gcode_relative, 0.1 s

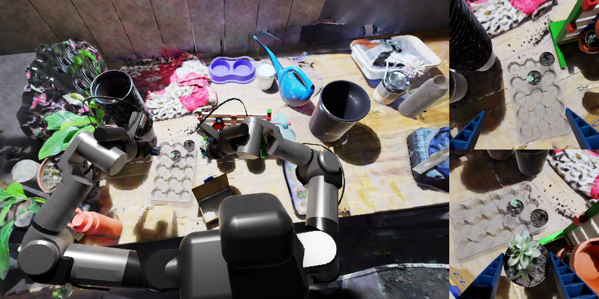R 428 77 221, 28 55 -79, 89 -46 -1, 55. L 416 289 313, 47 -16 -87, -32 -95 0, 92. Camera 19 30 1137, 39 -2 -92, -9 -100 -2

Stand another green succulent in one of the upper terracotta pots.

T1 G91 G1 X4.1 Y-21.0 Z8.6 A-0.5 B-0.4 C-6.4 S14.3
T2 G91 G1 X0.0 Y0.0 Z0.0 A0.0 B0.0 C0.0 S92.0
